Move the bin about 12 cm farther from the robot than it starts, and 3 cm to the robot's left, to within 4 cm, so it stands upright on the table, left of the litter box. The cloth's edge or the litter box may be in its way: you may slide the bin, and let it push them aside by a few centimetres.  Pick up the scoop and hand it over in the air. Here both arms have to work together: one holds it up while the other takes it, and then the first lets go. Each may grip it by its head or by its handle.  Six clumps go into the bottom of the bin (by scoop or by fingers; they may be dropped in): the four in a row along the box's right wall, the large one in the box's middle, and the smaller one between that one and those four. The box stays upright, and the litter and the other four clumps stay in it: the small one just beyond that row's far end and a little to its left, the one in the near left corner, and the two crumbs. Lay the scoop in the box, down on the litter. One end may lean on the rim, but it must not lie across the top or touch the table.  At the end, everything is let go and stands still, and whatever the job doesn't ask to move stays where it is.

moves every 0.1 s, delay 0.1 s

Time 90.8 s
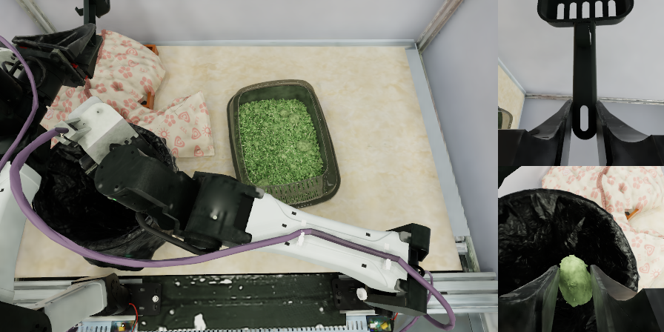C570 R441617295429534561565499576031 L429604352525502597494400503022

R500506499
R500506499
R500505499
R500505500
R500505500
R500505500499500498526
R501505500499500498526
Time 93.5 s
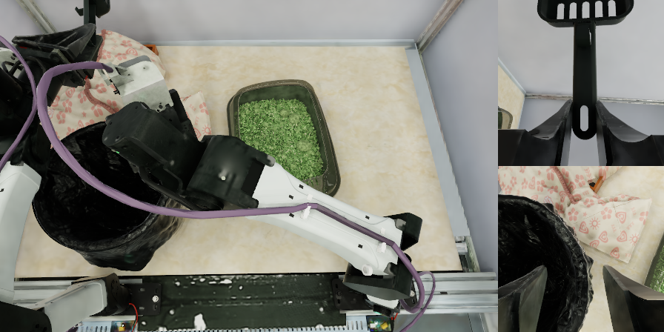C570 R453619308450549571584510553055 L429604352525502597494400503022

R499503500
R499502500
hold
R498498500
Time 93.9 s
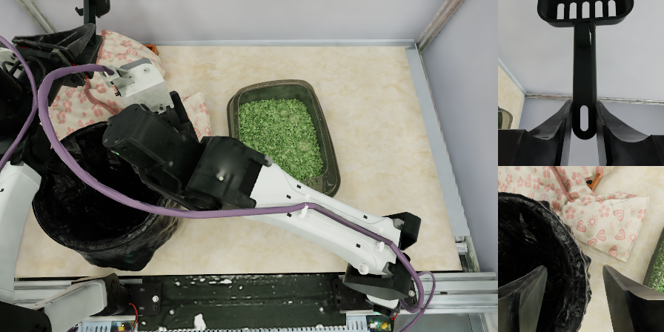C570 R454621308451550571585508552055 L429604352525502597494400503022

R498495500
R498495500
R499496499
R500497499
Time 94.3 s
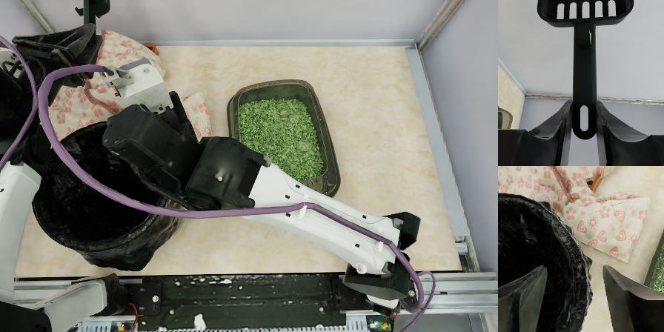C570 R453621308451550572585509552055 L429604352525502597494400503022

R500497499
R500498499
R500498499
R501507499497499498500
R502517499494499496500
R502530498493499495500
R503543499491499494500
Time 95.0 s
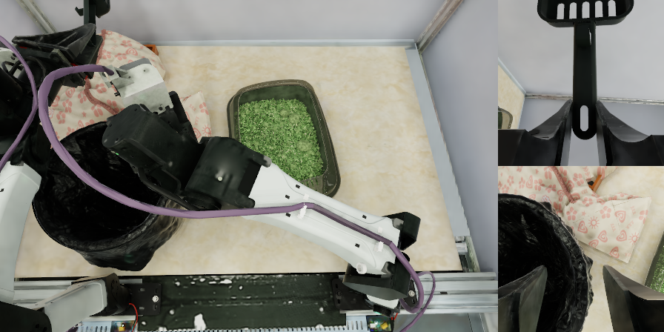C570 R453621308450550571585509552055 L429604352525502597494400503022

R502547500492499494500
R502537500493499497500
R500513502496500502500
R500499503498500505500
